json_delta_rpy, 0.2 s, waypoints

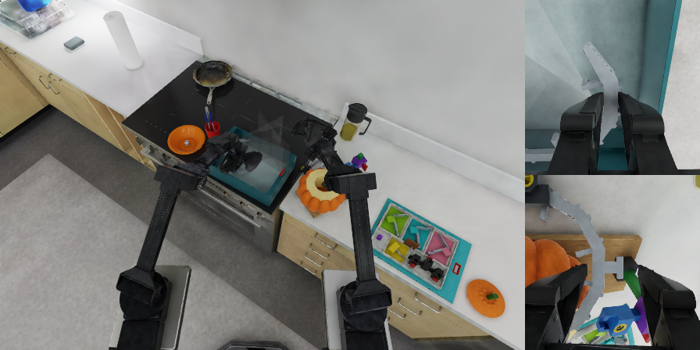R 577 -265 137, 19 -40 -90, 66 -62 42, 51. L 523 113 73, -1 -1 -100, -88 48 0, 14. Camera -99 -23 1082, 51 2 -86, 5 -100 1

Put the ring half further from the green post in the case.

{"right": {"position": {"x": -5.4, "y": -12.6, "z": -25.3}, "rotation": {"roll": -0.5, "pitch": 1.7, "yaw": -0.5}, "grip": 0.64}, "left": {"position": {"x": 0.1, "y": 1.0, "z": -23.5}, "rotation": {"roll": 0.0, "pitch": -0.1, "yaw": 0.0}, "grip": 0.00}}
